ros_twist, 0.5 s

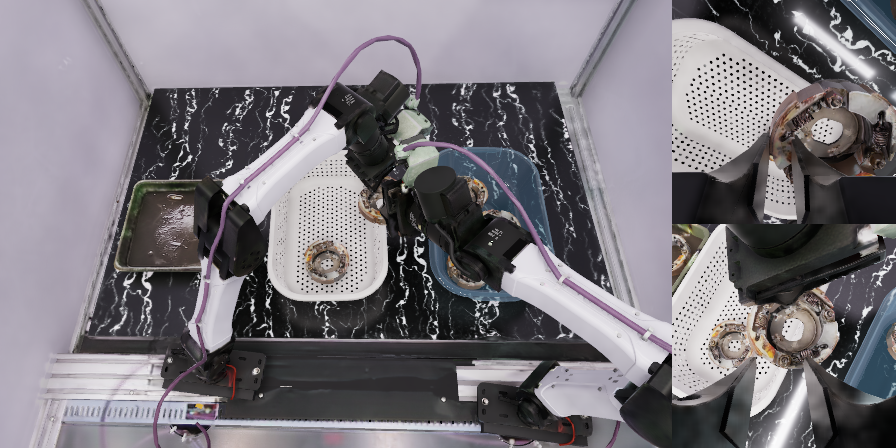R 273 -15 249, 70 53 -49, 57 -82 -7, 41. L 350 30 197, 23 -29 -93, -74 -67 3, 18. Camera -161 -2 973, 47 10 -88, 13 -99 -4

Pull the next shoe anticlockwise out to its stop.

right_twist: {linear: {x: 0.031, y: -0.010, z: -0.017}, angular: {x: 0.10, y: 0.19, z: -0.36}}
right_gripper: {position: 0.041}
left_twist: {linear: {x: 0.000, y: 0.006, z: -0.001}, angular: {x: 0.01, y: 0.02, z: 0.18}}
left_gripper: {position: 0.000}
